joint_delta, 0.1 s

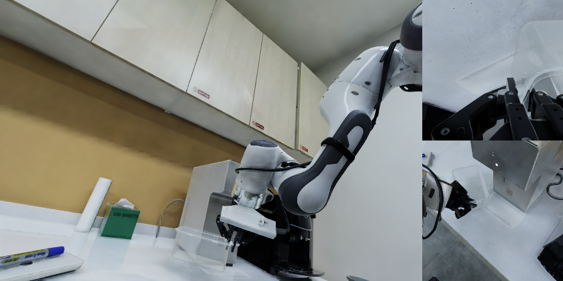R joints 22 3 -14 -138 -65 160 102, 578 67 101, 51 -25 -82, 56 82 10, 14. Camera 91 464 194, 83 -42 36, -51 -83 22

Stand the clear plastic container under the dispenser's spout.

R419508442472484692259487
